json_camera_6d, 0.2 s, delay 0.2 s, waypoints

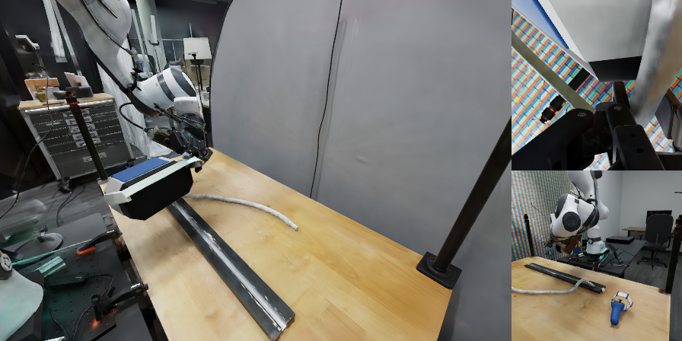R -161 -13 543, 25 74 -63, 63 37 68, 24. Camera 486, -2 -88 -47
{"arm": {"position": [-0.161, -0.013, 0.543], "rotation": [-0.736, 0.566, 0.371, 0.630, 0.374, 0.681], "gripper": 0.024}}

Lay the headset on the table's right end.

{"arm": {"position": [-0.092, 0.011, 0.531], "rotation": [-0.760, 0.554, 0.340, 0.593, 0.376, 0.712], "gripper": 0.001}}
